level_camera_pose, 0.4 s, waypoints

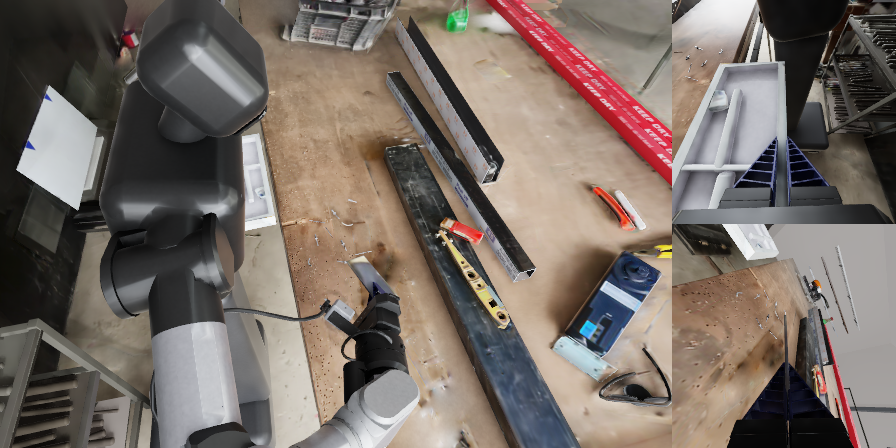R 81 776 444, -6 31 95, 47 -83 30, 4. L -328 826 811, 18 61 -77, -97 0 -23, 14. Camera 871, 0 79 62, 100 0 0
R520694361494531595547417530004 L418706453518561423403500477014

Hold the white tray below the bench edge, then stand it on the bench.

R520694361494531595547417530000 L417725451518560422403499477000
